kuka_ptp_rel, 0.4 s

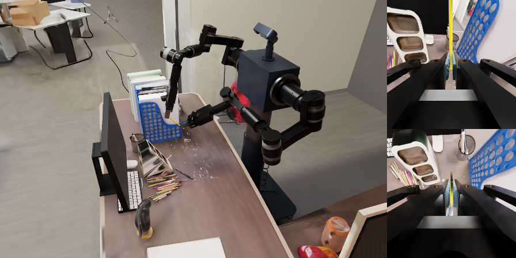R joints 15 102 -30 87 98 54, 539 -108 303, 19 -13 -97, -23 -97 9, 5. L joints 11 79 -100 151 -62 94, 456 -93 225, 69 -46 -57, -39 -89 25, 5. Camera 868 1242 1154, -28 -78 -56, -94 34 0

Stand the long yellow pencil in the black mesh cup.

R: PTP_REL {A1 0.26, A2 0.24, A3 0.40, A4 0.16, A5 0.19, A6 -0.25}
R: GRIP(0.7)
L: PTP_REL {A1 -0.88, A2 -0.18, A3 -0.64, A4 -0.35, A5 -0.73, A6 -0.26}
L: GRIP(26.5)
